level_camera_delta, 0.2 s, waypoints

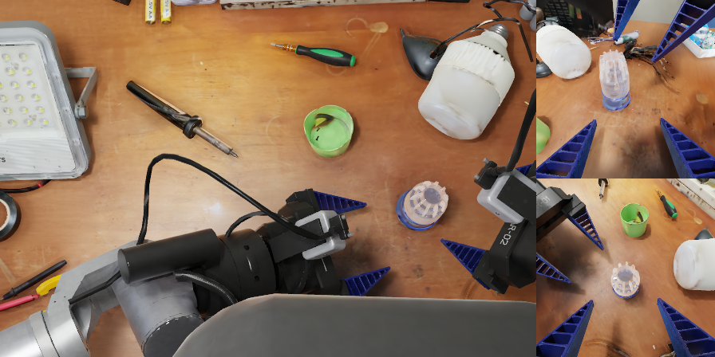R 189 778 143, -57 74 35, 52 0 85, 81. L 85 824 121, 87 41 28, 31 -1 -95, 81. Camera 880, -5 97 23, 100 5 0

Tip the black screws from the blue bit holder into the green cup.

done
